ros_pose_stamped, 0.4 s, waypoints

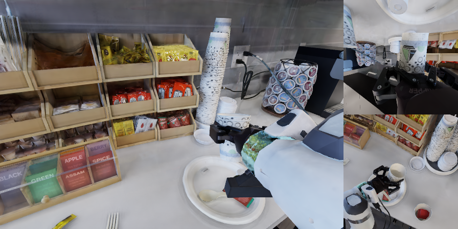R 557 221 169, 86 -41 -28, 43 90 0, 82. Camera 277 549 416, 79 -39 -48, -43 -90 2
pose: {position: {x: 0.5571, y: 0.2214, z: 0.1689}, orientation: {x: 0.177, y: 0.782, z: -0.133, w: 0.583}}
gripper: {position: 0.0821}

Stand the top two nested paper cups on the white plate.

pose: {position: {x: 0.5668, y: 0.2348, z: 0.1448}, orientation: {x: 0.176, y: 0.801, z: -0.124, w: 0.558}}
gripper: {position: 0.0825}
